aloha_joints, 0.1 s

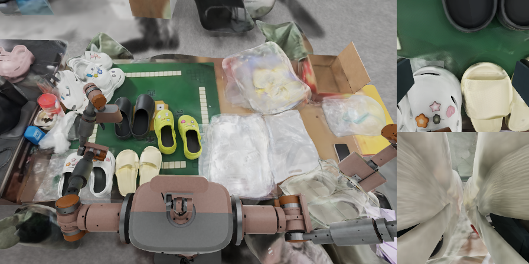R joints 89 47 -107 -91 -15 -105 29, 133 -612 968, -35 52 -78, 69 70 16, 43. L joints -143 -79 112 -108 -51 148 -53, 462 385 872, -2 0 -100, 2 -100 0, 78. Camera -141 -40 1900, 49 -1 -87, 1 -100 2
[-2.499, -1.371, 1.960, -1.880, -0.898, 2.585, -0.920, 1.00, 1.548, 0.818, -1.876, -1.588, -0.256, -1.824, 0.514, 0.55]

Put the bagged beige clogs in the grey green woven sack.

[-2.499, -1.371, 1.960, -1.880, -0.898, 2.585, -0.920, 1.00, 1.414, 0.959, -2.092, -1.643, -0.140, -1.681, 0.364, 0.00]
